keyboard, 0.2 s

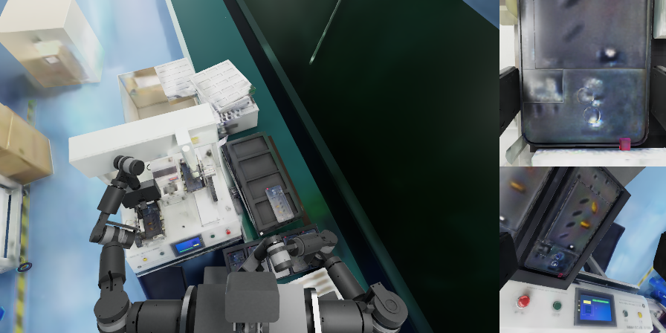R 1 1117 102, -28 94 -18, -60 -32 -73, 86. L -453 1132 353, 11 94 -33, -94 -1 -34, 75. Camera 1284, 1 89 46, 100 -1 0

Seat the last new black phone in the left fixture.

L> x36
